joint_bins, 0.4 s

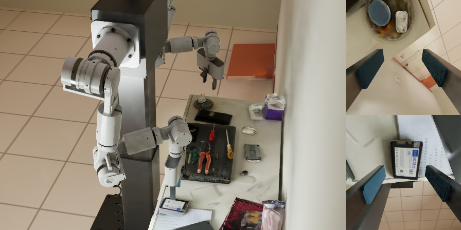R joints -99 92 60 -106 -6 99 30, 194 -177 100, 0 0 -100, -2 -100 0, 64. L joints -75 -94 76 -113 14 95 142, 190 602 106, -3 25 -97, -81 56 16, 59. Torso joints 414. Base. Camera 507 -1558 1453, -19 79 -58, 97 23 0

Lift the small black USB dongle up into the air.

130 129 127 126 128 131 128 108 128 128 128 128 128 128 128 162 128 128 128 128
